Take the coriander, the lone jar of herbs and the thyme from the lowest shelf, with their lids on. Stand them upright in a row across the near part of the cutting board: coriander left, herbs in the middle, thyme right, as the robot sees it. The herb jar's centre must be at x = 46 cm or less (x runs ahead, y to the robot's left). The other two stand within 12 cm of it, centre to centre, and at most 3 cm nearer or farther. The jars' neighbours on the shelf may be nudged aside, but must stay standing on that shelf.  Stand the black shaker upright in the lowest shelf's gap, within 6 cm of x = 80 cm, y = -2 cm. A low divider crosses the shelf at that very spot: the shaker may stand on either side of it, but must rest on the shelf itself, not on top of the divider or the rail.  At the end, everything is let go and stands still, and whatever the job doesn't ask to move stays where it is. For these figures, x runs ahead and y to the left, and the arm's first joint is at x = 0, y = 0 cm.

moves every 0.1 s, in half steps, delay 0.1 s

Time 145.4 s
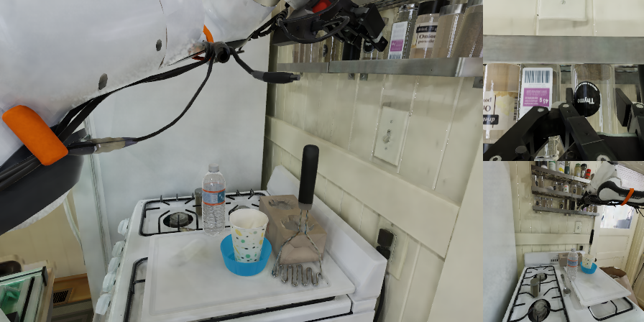C519 R568485401583551525471500596041e444505303

R492482496511502466490
R482494492517502454490
R472502489521500447490
R466506489523498445490
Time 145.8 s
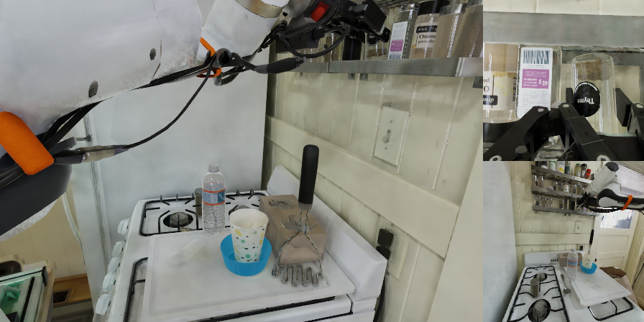C519 R570481401591533524473503596041e443506300

R460504489524494443490
R458498493525494447490
R456492493525494449490
R448468491521494465490
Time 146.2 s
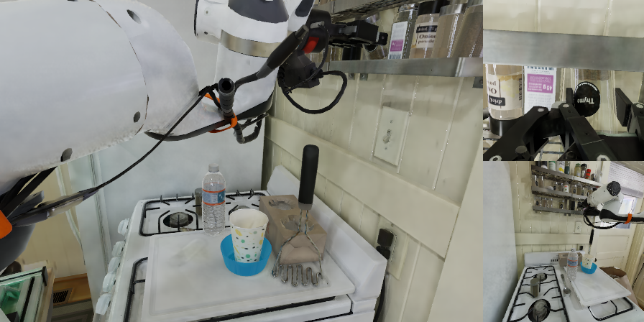C519 R568482400597503526474505597041e441513292

R438446488518494482490e471506465
R414440484512496502490e447466459
R392440483506498512490
R354470484499502530490
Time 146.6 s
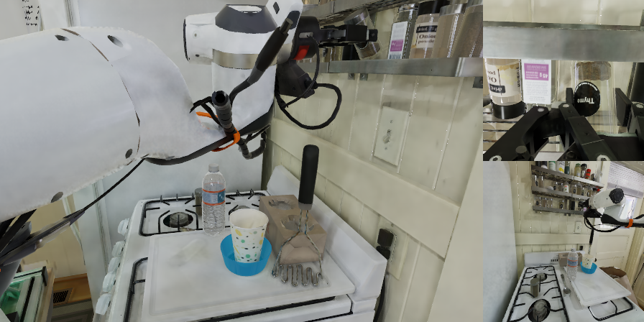C519 R561479400596494529471502596041e438516288

R326502487489506544490
R317548473489524546490
R321584457491538542490
R340620436495556534490
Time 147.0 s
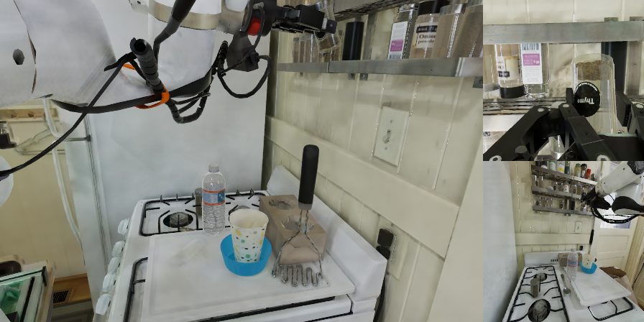C519 R540479398596515526474497597041e427506282

R356636422501566530490
R364640414505570524490
R368632412507572520490
R370628411506574516490e453426535
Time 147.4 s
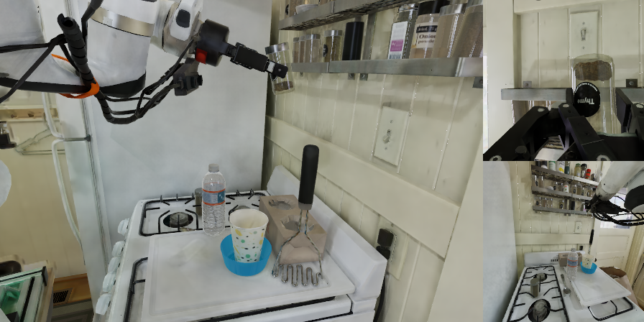C519 R520501390594533496505497600041e416496281

R374624413506574516490e465426547
R380624419504570512490
R386626423504564510490
R398632435502556508490
